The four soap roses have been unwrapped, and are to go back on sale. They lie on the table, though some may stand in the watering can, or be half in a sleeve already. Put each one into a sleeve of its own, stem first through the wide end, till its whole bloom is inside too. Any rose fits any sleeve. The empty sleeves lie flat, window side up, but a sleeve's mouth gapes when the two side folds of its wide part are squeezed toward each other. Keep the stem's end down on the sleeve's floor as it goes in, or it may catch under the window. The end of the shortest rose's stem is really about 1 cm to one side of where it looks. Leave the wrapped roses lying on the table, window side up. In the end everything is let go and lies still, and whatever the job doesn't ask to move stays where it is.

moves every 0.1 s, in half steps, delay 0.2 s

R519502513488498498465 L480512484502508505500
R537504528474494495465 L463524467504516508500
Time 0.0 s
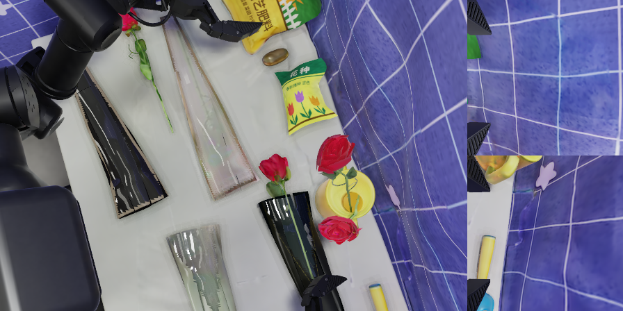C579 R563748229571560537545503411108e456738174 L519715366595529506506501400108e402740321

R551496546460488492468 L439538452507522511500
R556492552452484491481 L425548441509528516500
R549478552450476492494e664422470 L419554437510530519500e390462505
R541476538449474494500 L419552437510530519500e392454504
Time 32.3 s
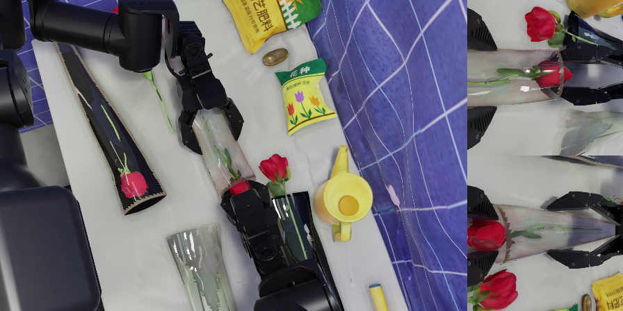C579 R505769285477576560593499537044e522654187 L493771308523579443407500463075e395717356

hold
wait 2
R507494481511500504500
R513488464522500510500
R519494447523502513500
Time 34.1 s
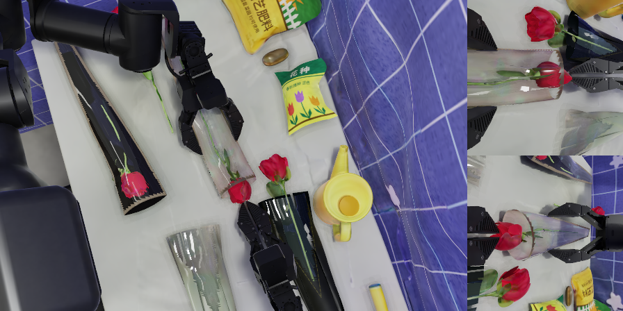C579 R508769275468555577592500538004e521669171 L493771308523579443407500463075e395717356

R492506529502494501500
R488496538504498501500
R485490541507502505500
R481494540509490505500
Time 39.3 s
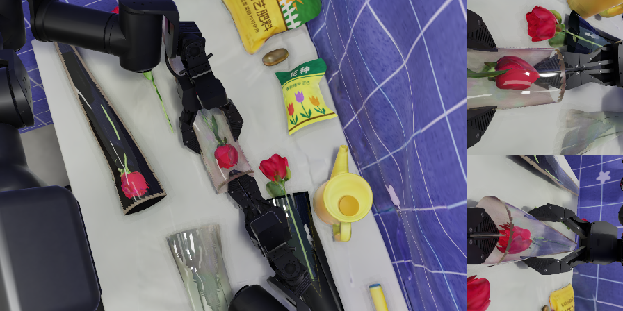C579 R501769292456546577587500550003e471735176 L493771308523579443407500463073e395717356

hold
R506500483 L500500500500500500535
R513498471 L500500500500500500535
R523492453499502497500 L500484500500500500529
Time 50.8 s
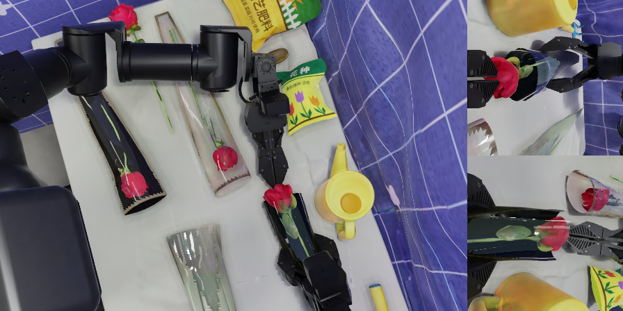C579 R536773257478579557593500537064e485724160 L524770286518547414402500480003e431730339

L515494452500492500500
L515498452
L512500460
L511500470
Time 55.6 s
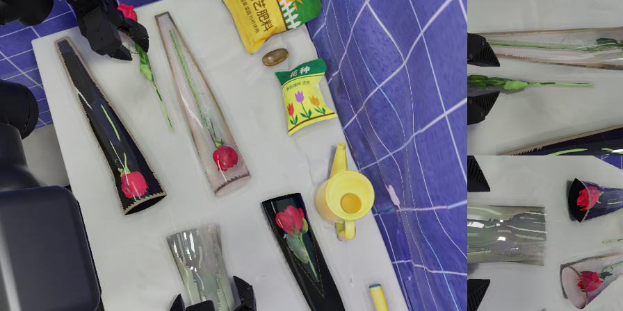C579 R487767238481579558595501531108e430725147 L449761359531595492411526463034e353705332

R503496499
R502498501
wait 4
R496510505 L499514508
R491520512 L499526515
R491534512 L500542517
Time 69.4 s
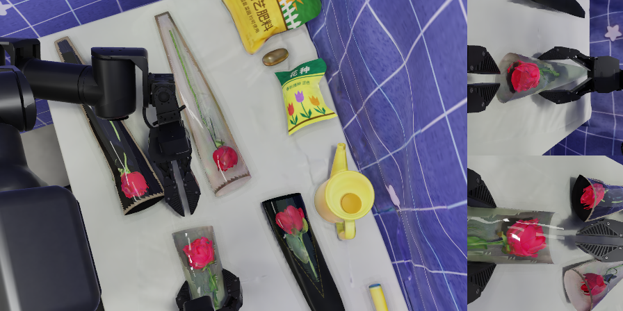C579 R487772239482579559595500530072e431723144 L478761272518559421403499477012e383730334

R498504499 L503498503
R498504499 L502498501
R498504499 L502498501
R498504499
R498504499
R498504499
R498504499
R498504499
R498504499
R498504499500500500537 L499490504500500500540
R498504499500500500537 L497480508498500499540
R497480501506500502531 L496470511496500499540
R499458504510500502515 L495466515496500499522
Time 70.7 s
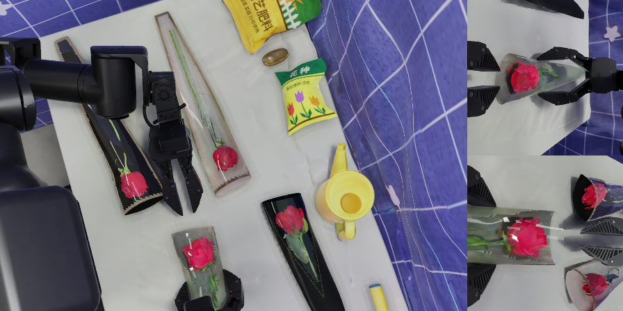C579 R486773239481579559595500530085e431723144 L478759273518558421403500477030e383730334

R505434508518500504500 L494464517496500499510
R508420513523498506500 L494464517496500499500
R523420523528500506500 L493466514496500499500
R532426535528502504500e529518513 L493468512496500499500
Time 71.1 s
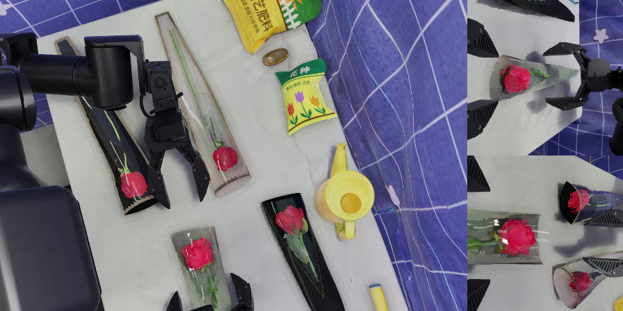C579 R486764240478573565595502530108e430723145 L477752276519555419403500478059e383729335

R533444533524502504500e536514507 L494476511
R527458525516500502500 L497484509497498501500
R516476514508500501500 L499492504e496492511
R505488508 Le498492512
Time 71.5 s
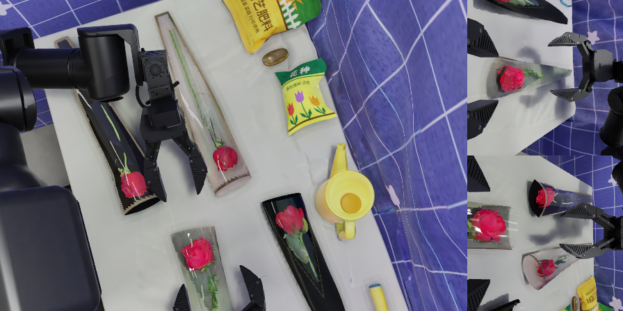C579 R490752245475560576595501530108e434726147 L476746278519554418403500477059e382729335

R501494504 L497502501
R499494504 L496502499
R499494504 L496502499
R499494504
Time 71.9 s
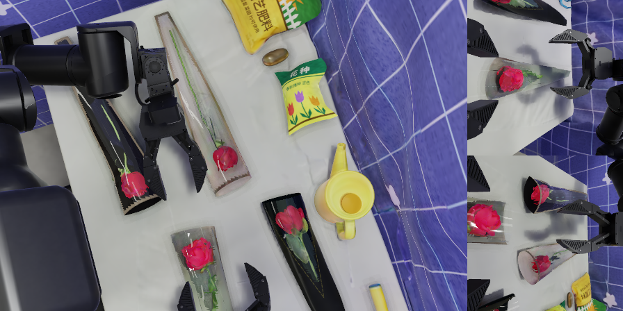C579 R492750246475558577595501530108e436727148 L476745278520553418403500477059e382728337

R499496502
hold
hold
hold
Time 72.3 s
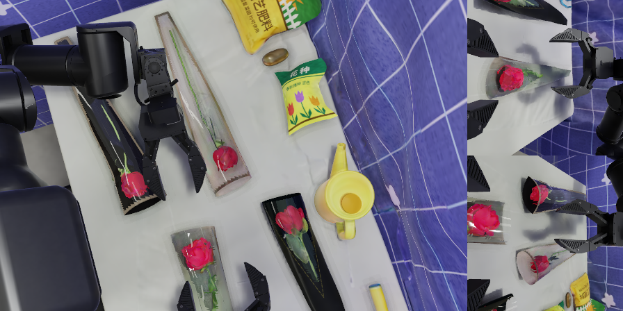C579 R492750247475558578595501530108e436727148 L476745278519553418403500477059e382728337

hold
hold
hold
hold
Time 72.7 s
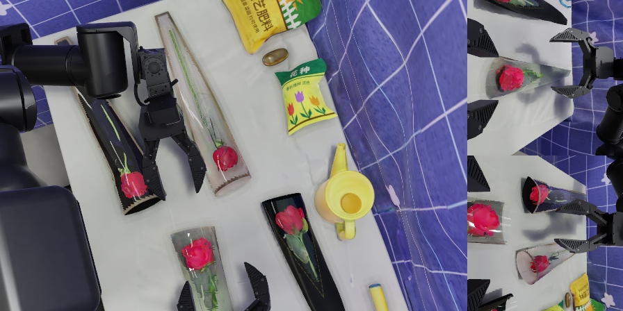C579 R492749247475558578595500530108e436727148 L476745278519553418403500477059e382728337

hold
hold
hold
hold
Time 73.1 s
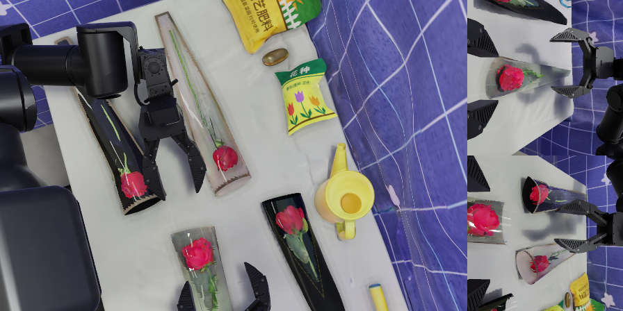C579 R492749247475558578595500530108e436727148 L476745278519553418403500477059e382728337

hold
hold
hold
hold
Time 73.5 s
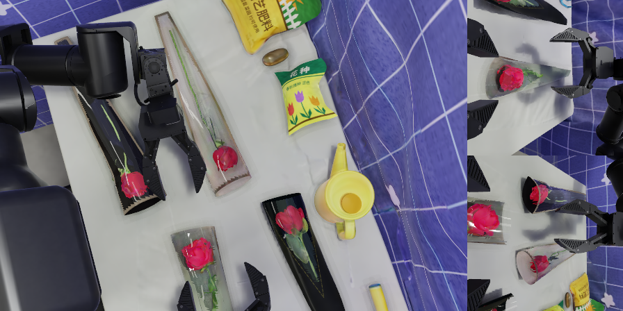C579 R492749247475558578595500530108e436727148 L476745278519553418403500477059e382728337

done
